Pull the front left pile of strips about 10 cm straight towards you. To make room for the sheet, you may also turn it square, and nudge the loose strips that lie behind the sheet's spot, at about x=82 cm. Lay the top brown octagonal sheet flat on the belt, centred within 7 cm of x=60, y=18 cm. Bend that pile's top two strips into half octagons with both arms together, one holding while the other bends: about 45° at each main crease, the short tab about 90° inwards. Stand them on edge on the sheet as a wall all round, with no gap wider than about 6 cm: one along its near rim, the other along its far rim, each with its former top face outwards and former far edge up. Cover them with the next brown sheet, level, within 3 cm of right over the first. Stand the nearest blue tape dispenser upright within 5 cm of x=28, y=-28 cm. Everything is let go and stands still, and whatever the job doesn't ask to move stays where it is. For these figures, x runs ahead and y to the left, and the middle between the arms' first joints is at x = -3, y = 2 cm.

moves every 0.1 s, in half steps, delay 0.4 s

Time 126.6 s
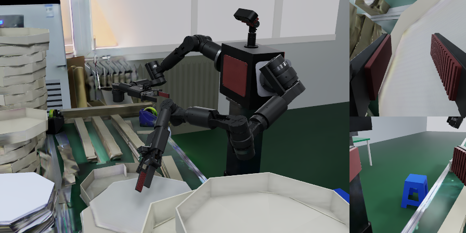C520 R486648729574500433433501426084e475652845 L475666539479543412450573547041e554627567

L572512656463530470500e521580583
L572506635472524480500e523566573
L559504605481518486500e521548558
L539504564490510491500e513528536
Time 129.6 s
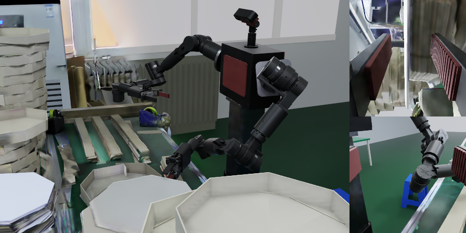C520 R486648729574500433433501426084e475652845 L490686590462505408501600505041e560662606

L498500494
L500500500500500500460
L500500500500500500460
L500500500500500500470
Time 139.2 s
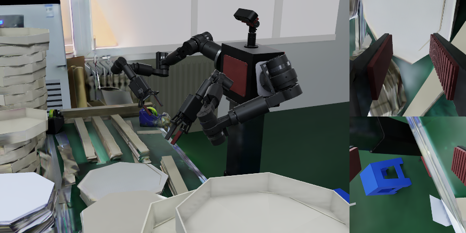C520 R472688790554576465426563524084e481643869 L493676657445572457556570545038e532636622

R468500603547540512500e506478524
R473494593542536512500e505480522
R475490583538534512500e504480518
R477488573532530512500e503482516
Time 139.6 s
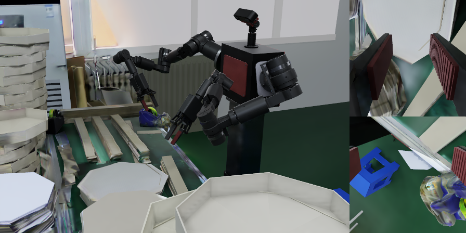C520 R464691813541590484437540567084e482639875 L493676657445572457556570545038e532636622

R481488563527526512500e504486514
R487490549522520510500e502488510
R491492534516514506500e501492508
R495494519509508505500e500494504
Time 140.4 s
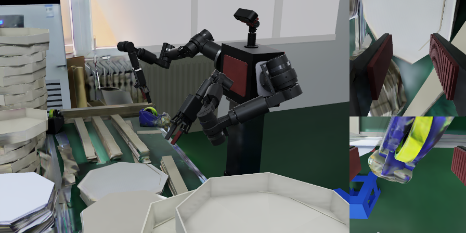C520 R457688837526596508465502594084e483633880 L493676657445572457556570545038e532636622

hold
R499498503500516500500e504506498
R492496508500550500500e514520498
R491496510500574500500e523532497
R495498509497560499500e523528497
R498500505497526499500e513514499
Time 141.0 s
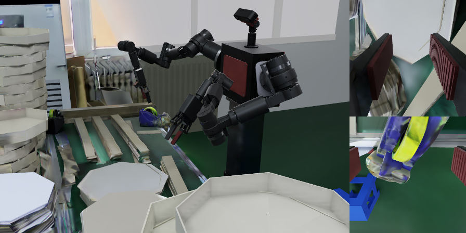C520 R457687838525596509469500595084e484634881 L493676657445572457556570545038e532636622

hold
hold
hold
hold
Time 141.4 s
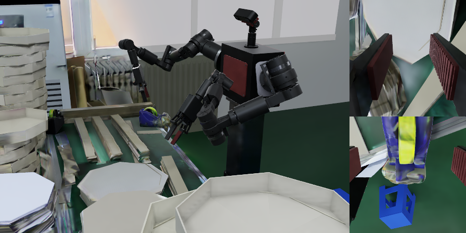C520 R455687840527596498507500600084e487638880 L493676657445572457556570545038e532636622

R504512498500498500500
R508524499500496500500
R511526500500494500500
R509526500e516486521
R508528499e517484523
R510528502
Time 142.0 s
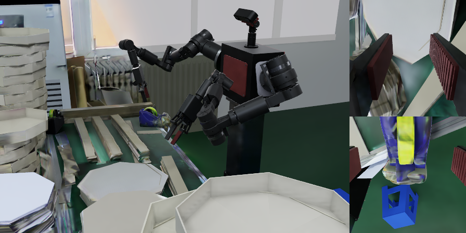C520 R456689840527596498507500600084e488638881 L493676657445572457556570545038e532636622

R510528502
R509528500
R506518499
R504518500
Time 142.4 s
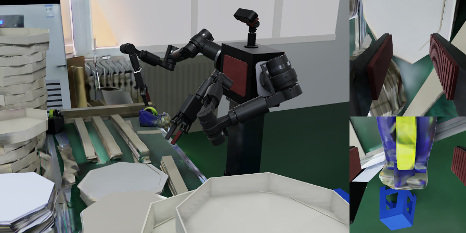C520 R458694840527596499505500600084e492638884 L493676657445572457556570545038e532636622

R506524499
R509528500
R509528500
R508526499
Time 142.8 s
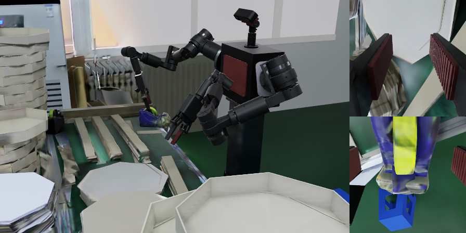C520 R459699840527596499505500600084e494639884 L493676657445572457556570545038e532636622

R508526499
R509526500e512498508
R509528500e512498508
R510528502
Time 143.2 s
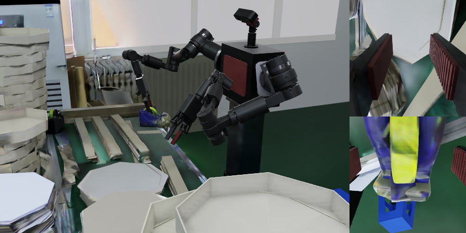C520 R460704840527596499505500600084e497640885 L493676657445572457556570545038e532636622

R506518499
R504512500
R504512500
R502508499500500500460
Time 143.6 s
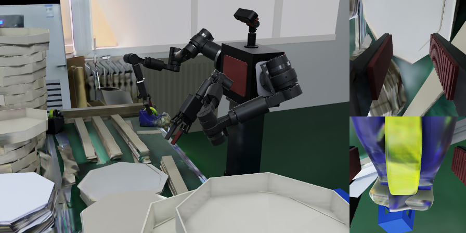C520 R462709840527596499505500600084e499641886 L493676657445572457556570545038e532636622

R502502499500500500460
R500500500500500500460
R500500500500500500460
R500500500500500500460
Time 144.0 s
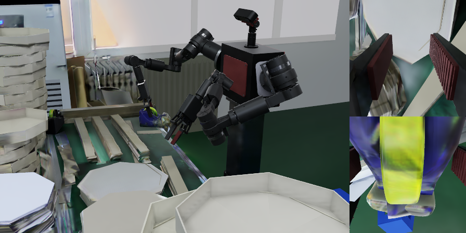C520 R463712840527596499505500600076e501641886 L493676657445572457556569545038e532636622

R500500500500500500460
R500470500
R500440500
R505434467494486492490
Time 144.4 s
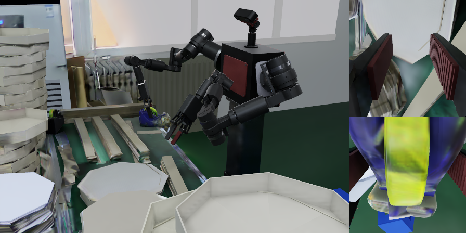C520 R462712839527596498505500600072e501641886 L493676657445572457556569545038e532636622

R509440435490474482490
R508440422493464490490
R508440422498460501490
R510440422502462510490
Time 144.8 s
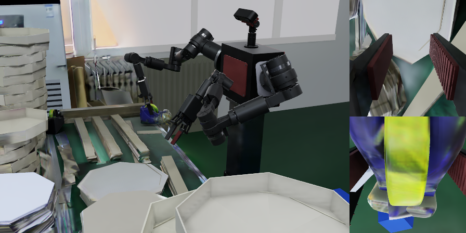C520 R464705839529596499504500600072e498640885 L493676657445572457556569545038e532636622

R508440422504462514490
R503464453502476510490e449466474
R500488485500492504490e482480495
hold
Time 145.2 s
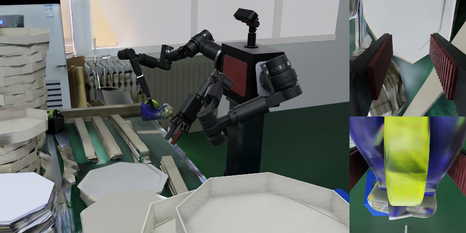C520 R466694824533594504481503598072e483636879 L493676657445572457556569545038e532636622

hold
hold
hold
hold
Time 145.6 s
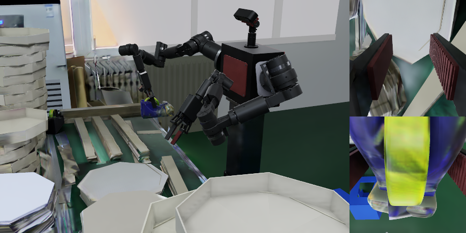C520 R467688816527596509468501595072e475631873 L493676657445572457556569545038e532636622

R499506492e499506494
R497526473499506498490e500528476
R497548443497510497490e501556452
R504566409496510495490e501578423
R514574381496506495490e498584396
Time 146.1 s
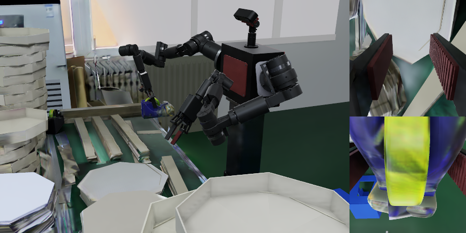C520 R467688816527596509468500595072e475633872 L493676657445572457556569545038e532636622

R523570361498498496490e498578374
R531558356500492500490e495564363
R533540361502486504490e495546369
R529524387501486506490e498528390
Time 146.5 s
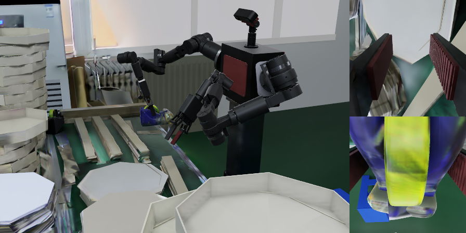C520 R467701801530595506475502597072e474643859 L493676657445572457556569545038e532636622

R518510427501490506490e500514430
R511504469e500504470
R503500492
hold
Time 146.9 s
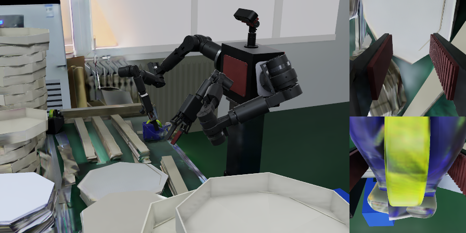C520 R473711775527596509468500595072e474654837 L493676657445572457556569545038e532636622

hold
hold
R500502500
R500504500
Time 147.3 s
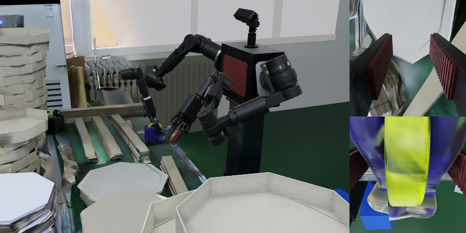C520 R474711771526596510466499594072e474655831 L493676657445572457556569545038e532636622

R500506500
R500506500
R500506500
R500506500
R500506500
R500500500
R500500500
hold
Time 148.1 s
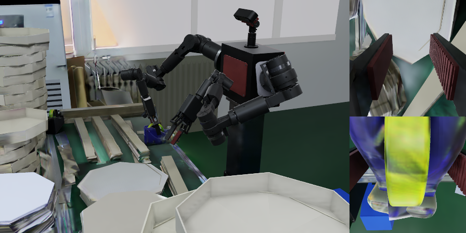C520 R474712771526596510466499594072e474655831 L493676657445572457556569545038e532636622

hold
R500500500500500500514
R500500500500500500514
R491468495500500500513
R482434493500500500508
R474408490
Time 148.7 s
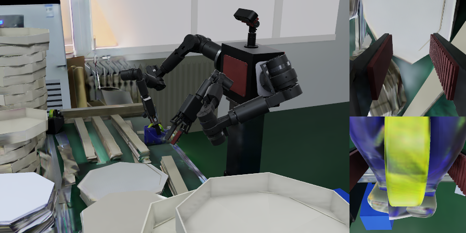C520 R474712771526596510466499594073e474655830 L493676657445572457556569545038e532636622

R471396489
R468392488e442432473
R468392488e441420480
R478436494
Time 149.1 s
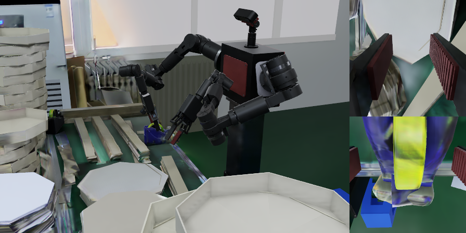C520 R472704770526596510466499594084e471652828 L493676657445572457556569545038e532636622

R492478497
hold
hold
hold
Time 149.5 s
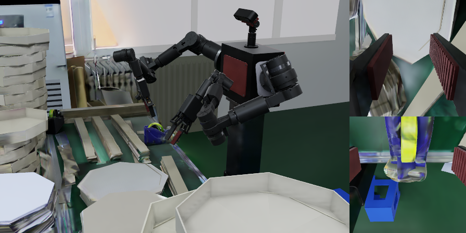C520 R465682767525596509466500594084e461641822 L493676657445572457556569545038e532636622

hold
hold
hold
hold
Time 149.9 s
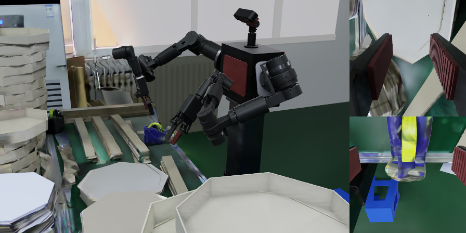C520 R465682767525596509466500594084e460639821 L493676657445572457556569545038e532636622

hold
hold
hold
hold
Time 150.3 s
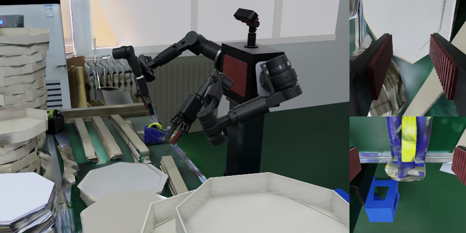C520 R465682767525596510466500594084e460639821 L493676657445572457556569545038e532636622

hold
hold
hold
hold
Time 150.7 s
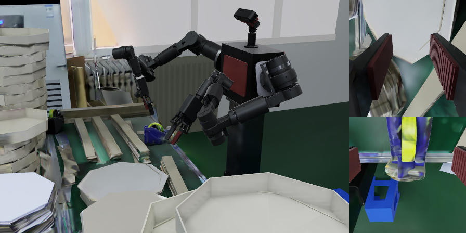C520 R465682768525596510466500594084e460639821 L493676657445572457556569545038e532636622

done
